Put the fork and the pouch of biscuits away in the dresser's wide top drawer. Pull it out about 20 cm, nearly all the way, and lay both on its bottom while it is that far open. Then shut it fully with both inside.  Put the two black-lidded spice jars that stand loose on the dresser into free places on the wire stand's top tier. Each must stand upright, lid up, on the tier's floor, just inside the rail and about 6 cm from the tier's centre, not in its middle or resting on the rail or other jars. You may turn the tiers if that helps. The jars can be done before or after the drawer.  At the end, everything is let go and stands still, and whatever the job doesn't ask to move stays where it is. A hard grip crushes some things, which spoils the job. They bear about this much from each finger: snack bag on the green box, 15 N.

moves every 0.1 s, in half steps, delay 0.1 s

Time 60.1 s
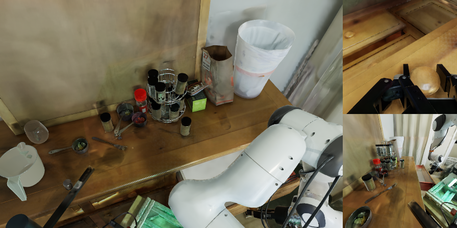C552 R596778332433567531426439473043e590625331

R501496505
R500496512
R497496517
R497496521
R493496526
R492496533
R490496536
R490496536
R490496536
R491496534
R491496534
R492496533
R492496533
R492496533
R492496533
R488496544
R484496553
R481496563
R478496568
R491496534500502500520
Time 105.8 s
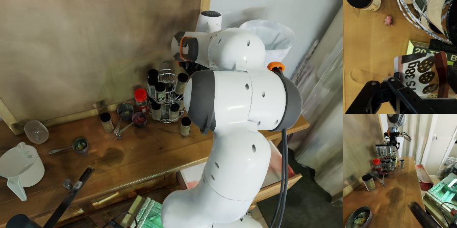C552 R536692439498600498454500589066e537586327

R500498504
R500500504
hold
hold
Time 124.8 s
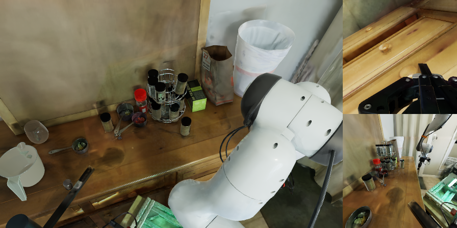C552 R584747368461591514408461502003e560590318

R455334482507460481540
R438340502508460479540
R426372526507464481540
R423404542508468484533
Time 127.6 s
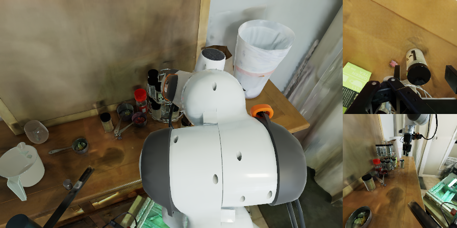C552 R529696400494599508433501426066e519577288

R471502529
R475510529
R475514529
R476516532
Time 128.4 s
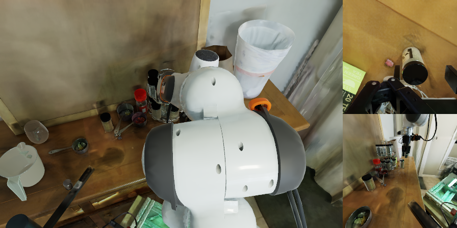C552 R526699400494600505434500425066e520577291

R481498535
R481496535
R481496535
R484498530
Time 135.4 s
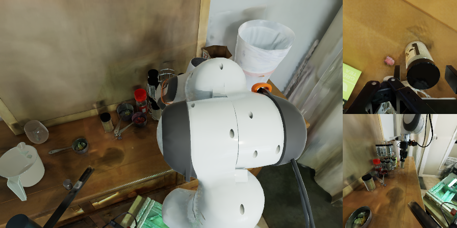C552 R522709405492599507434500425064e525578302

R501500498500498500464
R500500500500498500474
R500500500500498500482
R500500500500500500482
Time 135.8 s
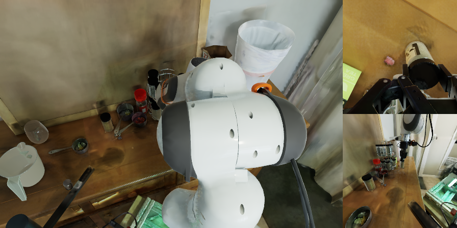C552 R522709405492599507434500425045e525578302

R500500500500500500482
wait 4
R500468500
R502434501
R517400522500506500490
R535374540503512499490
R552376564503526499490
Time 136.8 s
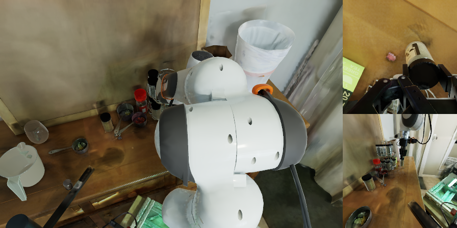C552 R523702407493600505434499425045e524577300

R566388580502538501490
R570404593502548501490
R568418604499554502490
R549422612499556502490
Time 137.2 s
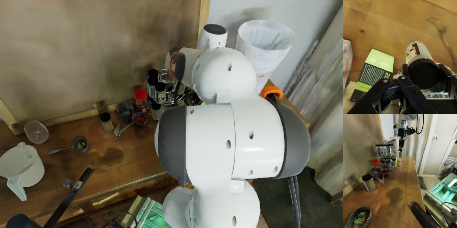C552 R533684417495600508423501436045e525577299

R530424616498558503490
R507420616500558504490
R491414616500558504490
R472410612500556504490
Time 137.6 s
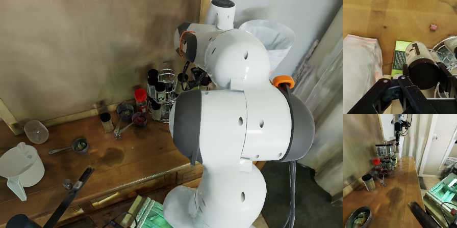C552 R540671431498600510408502460045e530579308

R457408610500556504490
R434416605500556504490
R418426600500556504490
R403462579498550503490
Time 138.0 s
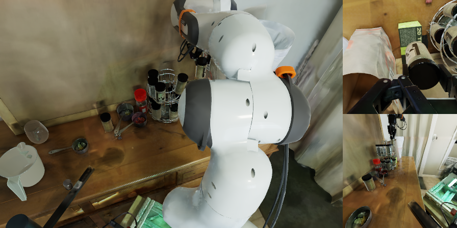C552 R536656444500599510401502486045e534582317

R397496559498544503490
R407518542498536503490
R414538523498530503490
R426544511501526503490
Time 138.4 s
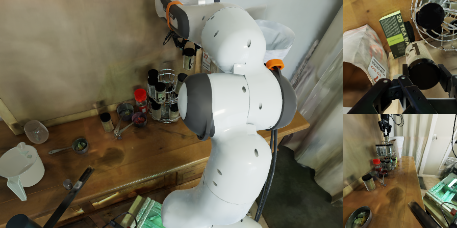C552 R522653451502600510400501506045e534585325

R435544503501522503490
R443540501502520501490
R451536501504516500490
R458532500504512500490
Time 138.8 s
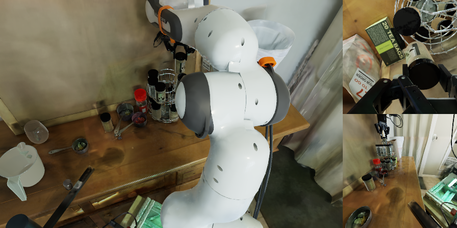C552 R514658451502600507401501516045e532586327

R462530501506508501490
R468528502507504500490
R470526503507504500490
R471524501507504500490
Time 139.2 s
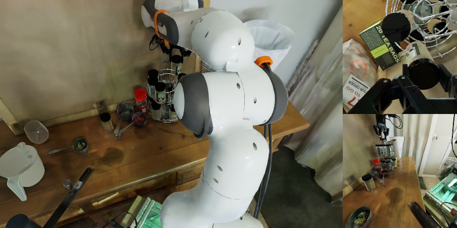C552 R511661450502600507402501518045e532586327

R471522499506504501490
R471522499504504500490
R475518499504504500490
R478514501507504500490
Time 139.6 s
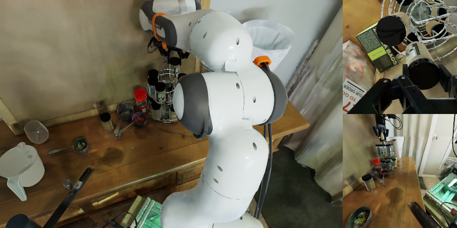C552 R509664449502600507402501519045e531586327

R482510503507504500490
R484510504507504500490
R485508502507504500490
R485508502507502500490
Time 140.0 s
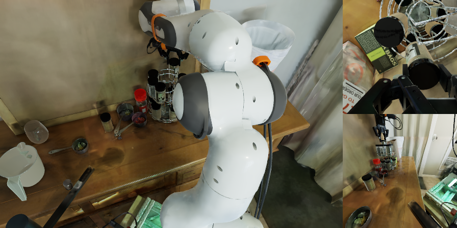C552 R508664449502600507402501519045e531586327

R487506499
R492502498
R498498496
R502496497
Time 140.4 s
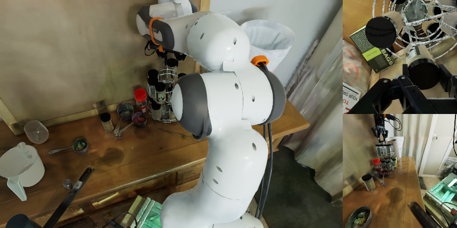C552 R506666450502600510402500519045e531586327

R504496498
R504498500
R503502502
R503502502
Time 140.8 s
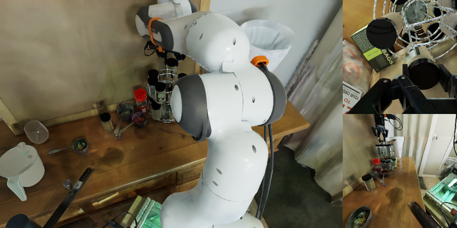C552 R506665449503599510402501520045e530586326

hold
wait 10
R497508501
R497514501
R497516501
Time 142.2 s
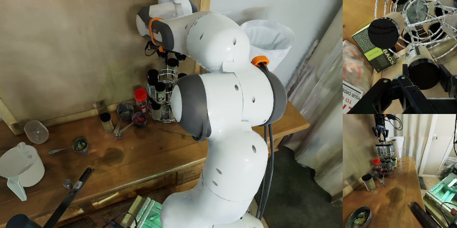C552 R507665449503599510402501520045e530586326

R497520501
R499520502
R499518502
R500512500
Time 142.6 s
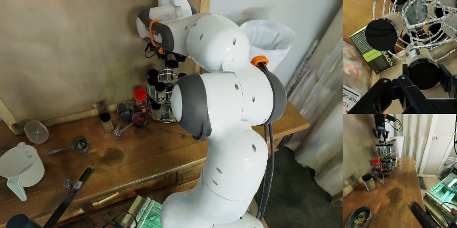C552 R506668449502599510402500520045e531586326

R502508501
R502504501
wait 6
R500506500
R500512500
R501518498
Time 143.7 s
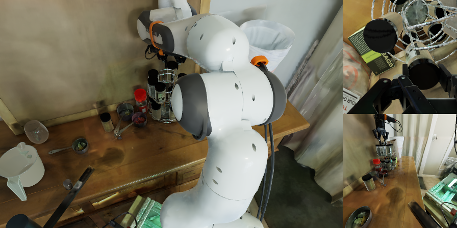C552 R506669450502599510402500520045e531586327

R503514499
R503516499
R502514501
R500516500
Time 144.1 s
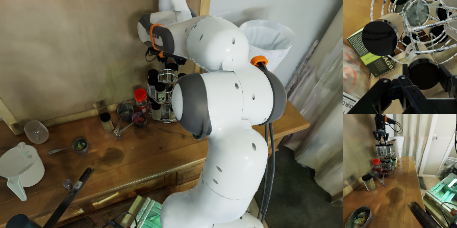C552 R507672449502599510402500520045e531586327

R500514500
R500508500
hold
hold
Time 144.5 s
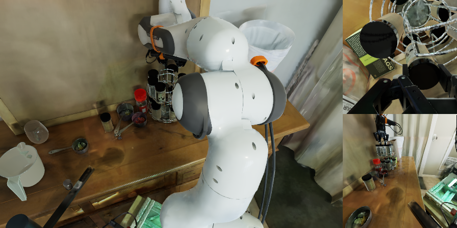C552 R507673450502599510402500519045e531586327

hold
R501502498498500499514
R501502498498500499509
R501502498498500499509
hold
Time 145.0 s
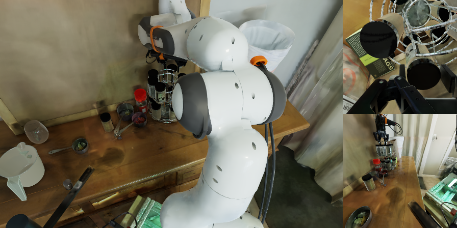C552 R507673450502599510402500519054e531586328

hold
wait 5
R500464500
R500428500
R489388491499496502500
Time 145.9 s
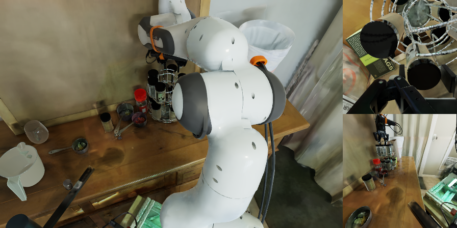C552 R507672450502600510402501519054e531586327

R475362483499492502500
R452382464498488503500
R431412449495486504500
R426446444495486504500
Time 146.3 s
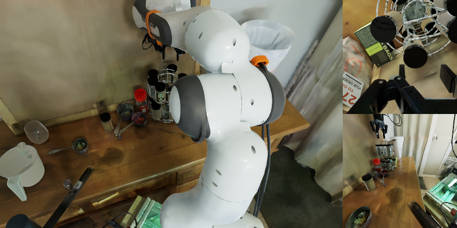C552 R504656448504599510401502517054e529585325

R423480442495486504512
R422502439495488504512
R424518433495488504509
R444518443495492504500
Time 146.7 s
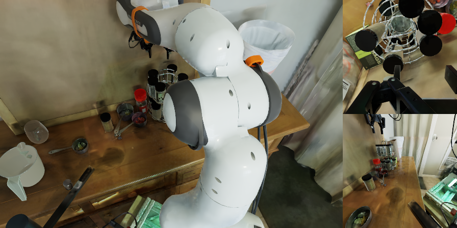C552 R492652442503600509401502510066e526583321

R445522444498492503500
R443526444500492504500
R433532441500492504500
R443526451502494504500
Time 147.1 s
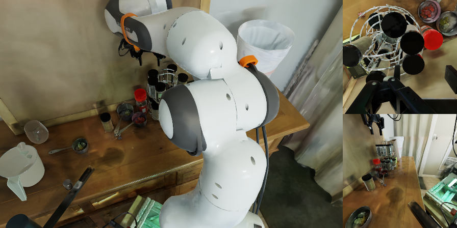C552 R483656435502600506400502504066e524582319

R440526452502494504500
R437528450502494504500
R430532446501492505500
R442526456501494505500
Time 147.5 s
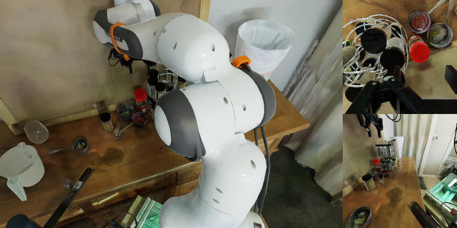C552 R474660428502600505400503499066e522582317

R440526457501494505500
R437528457501494505500
R428532452501494505500
R440526459501496505500
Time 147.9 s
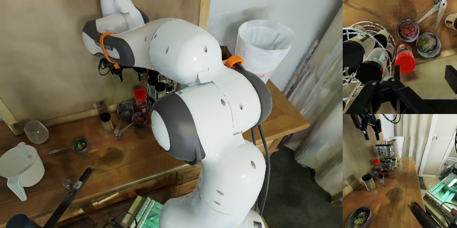C552 R465665422502600504400502493066e521582316

R435526461501496505500
R431528463501494505500
R421534464501494505500
R435530472501496505500
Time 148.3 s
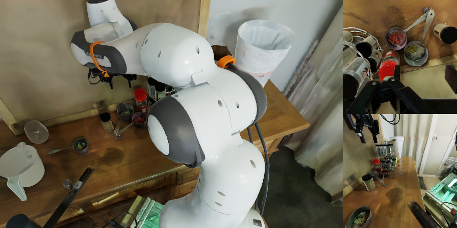C552 R455669416502600503401502489066e519582315

R435540477502494504500
R436550482502494504500
R430560481501492503500
R443550486
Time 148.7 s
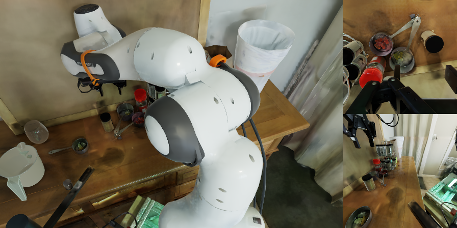C552 R445675411501600503401501484066e517583318

R451562492501496503500
R460568497502496504500
R464574497501496505500
R467568496501496505500
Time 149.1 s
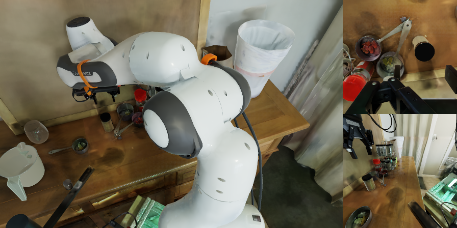C552 R439685409501600502402501481066e516585323

R475560499
R483548501
R489538503502500504500
R491532504
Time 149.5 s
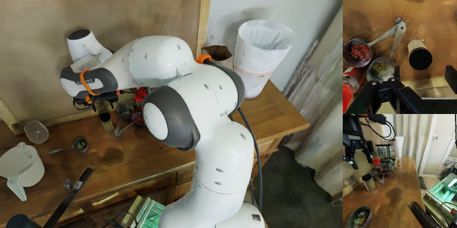C552 R437693409500600501402501478066e515587327

R492526505
R492522505
R493520503
R492520502
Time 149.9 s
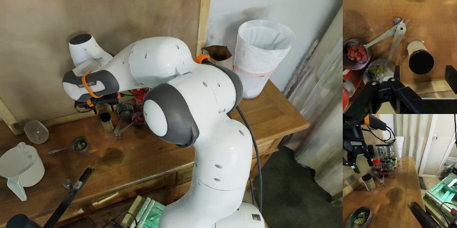C552 R436696409500600501402500478066e515588329

R492520502
R493514503
R493508503
R495504504
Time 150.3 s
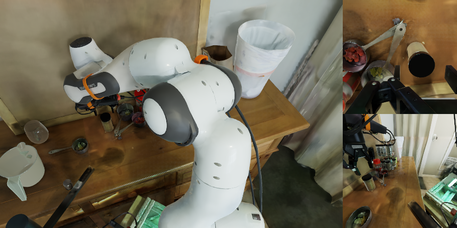C552 R436699409500600501402500478066e515589330

R495502504
R493502503
R497502501
hold
